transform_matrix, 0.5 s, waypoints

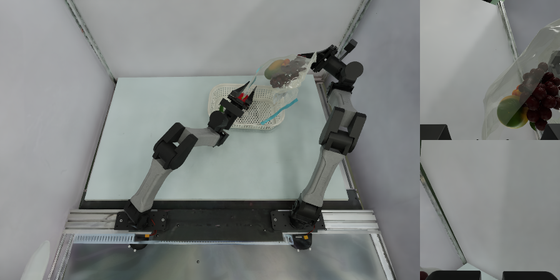R 576 -346 306, 64 73 25, 75 -53 -40, 0. L 471 -139 258, 60 -56 57, -55 -81 -22, 29. Camera -177 1 955, 50 3 -87, 0 -100 -3
right matrix: 0.160 0.752 0.639 0.576 -0.438 -0.526 0.729 -0.346 0.885 -0.397 0.245 0.306; gripper: 0.000
left matrix: -0.581 -0.551 0.599 0.471 0.186 -0.806 -0.562 -0.139 0.792 -0.215 0.571 0.258; gripper: 0.029

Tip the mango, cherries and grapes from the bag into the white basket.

right matrix: 0.137 0.658 0.741 0.571 -0.438 -0.630 0.641 -0.349 0.888 -0.413 0.202 0.288
left matrix: -0.504 -0.671 0.544 0.494 0.303 -0.727 -0.616 -0.133 0.809 -0.146 0.569 0.243; gripper: 0.000
